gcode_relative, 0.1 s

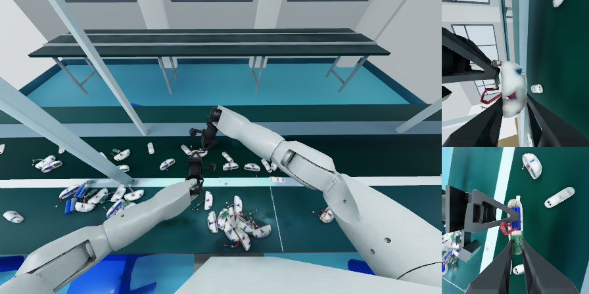R 607 152 151, -30 38 -88, 95 21 -23, 17. L 581 199 120, 97 8 -21, -22 6 -97, 38. Base. Head 0 54. Camera 160 59 791, 58 0 -81, 0 -100 0

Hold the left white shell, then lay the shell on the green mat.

T1 G91 G1 X-1.4 Y1.7 Z0.9 A0.9 B0.5 C-0.1 S14.9
T2 G91 G1 X0.1 Y0.0 Z0.3 A0.0 B0.0 C0.0 S0.0
